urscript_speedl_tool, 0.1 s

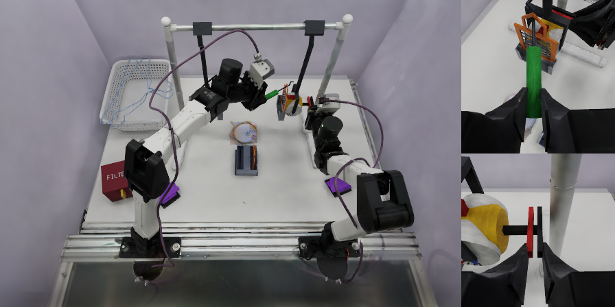R 297 766 623, 0 6 100, 100 -2 0, 17. L 109 676 601, 80 38 47, 50 1 -87, 17. Camera 956, 0 87 50, 100 0 0

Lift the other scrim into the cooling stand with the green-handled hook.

speedl(in_tool([0.000, 0.000, 0.000, 0.00, 0.00, 0.00]), a=5) # right
rq_move(255) # right
speedl(in_tool([0.105, -0.012, -0.056, 0.01, 0.02, 0.02]), a=5) # left
rq_move(255) # left
